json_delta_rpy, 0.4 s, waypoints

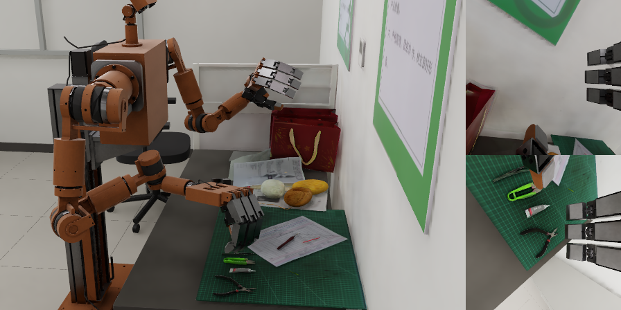R 383 -377 105, 0 -1 -100, -14 99 -1, 54, tips -134 -49 134, -154 -111 132, -132 -141 130, -108 -166 117. L 501 345 331, 82 9 -56, 56 -35 75, 101, tips -132 45 140, -194 160 120, -168 188 119, -140 213 107. Camera 517 -1776 866, -10 93 -34, 99 10 0

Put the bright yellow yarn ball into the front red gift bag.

{"right": {"position": {"x": 0.1, "y": 0.0, "z": 0.1}, "grip": 0.47, "thumb": {"thumb_x": 0.0, "thumb_y": 0.2, "thumb_z": 0.2}, "index": {"index_x": 0.8, "index_y": 0.6, "index_z": 0.1}, "middle": {"middle_x": 0.4, "middle_y": 0.3, "middle_z": 0.0}, "ring": {"ring_x": 0.8, "ring_y": 0.7, "ring_z": 0.1}}, "left": {"position": {"x": 19.0, "y": -26.5, "z": -36.0}, "rotation": {"roll": 9.2, "pitch": 6.4, "yaw": -2.1}, "grip": 0.82, "thumb": {"thumb_x": 0.0, "thumb_y": -0.2, "thumb_z": 0.1}, "middle": {"middle_x": 0.3, "middle_y": -0.3, "middle_z": 0.2}, "ring": {"ring_x": 0.8, "ring_y": -0.8, "ring_z": 0.6}}}
